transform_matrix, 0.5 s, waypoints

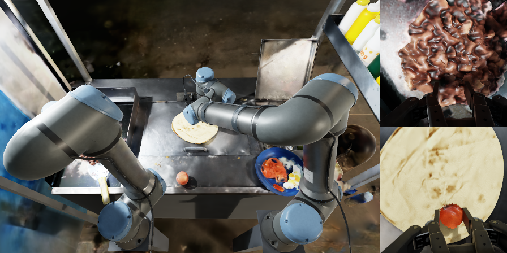R 543 0 277, 0 1 -100, 98 21 0, 37. L 371 592 259, 0 0 -100, -44 -90 1, 40. Camera -114 38 1181, 55 3 -83, 2 -100 -2
right matrix: -0.215 0.977 0.001 0.543 0.977 0.215 0.006 0.000 0.005 0.002 -1.000 0.277; gripper: 0.037
left matrix: 0.898 -0.440 -0.003 0.371 -0.440 -0.898 -0.005 0.592 0.000 0.005 -1.000 0.259; gripper: 0.040

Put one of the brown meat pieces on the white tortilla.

right matrix: -0.216 0.976 0.005 0.544 0.976 0.216 -0.005 0.003 -0.006 0.003 -1.000 0.264; gripper: 0.036
left matrix: 0.910 -0.416 -0.002 0.371 -0.416 -0.910 -0.004 0.590 0.000 0.005 -1.000 0.247; gripper: 0.031
